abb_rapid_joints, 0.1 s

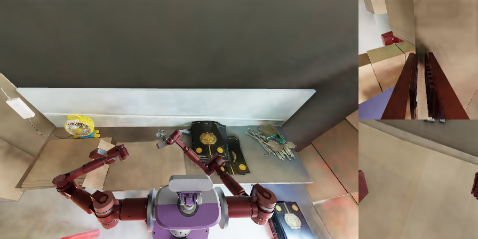R joints 155 -111 -130 -62 19 95 25, 534 145 113, 44 20 -88, 43 -90 1, 92. L joints 23 28 -7 -116 -46 133 -49, 338 675 171, -16 82 -55, -1 -56 -83, 6. Camera -93 57 1224, 63 -4 -78, -2 -100 3
T_ROB_R: MoveAbsJ [154.5,-111.5,-130.1,-62.0,18.6,95.2,25.1], vmax, fine, tool0;
T_ROB_R: g_MoveTo 92.0;
T_ROB_L: MoveAbsJ [23.3,28.2,-7.1,-116.5,-45.8,133.2,-49.2], vmax, fine, tool0;
T_ROB_L: g_MoveTo 5.8;

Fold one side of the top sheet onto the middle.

T_ROB_R: MoveAbsJ [154.1,-110.0,-129.8,-65.3,19.4,96.8,24.0], vmax, fine, tool0;
T_ROB_L: MoveAbsJ [22.8,29.5,-6.5,-115.1,-45.5,134.0,-49.4], vmax, fine, tool0;
T_ROB_L: g_MoveTo 0.0;
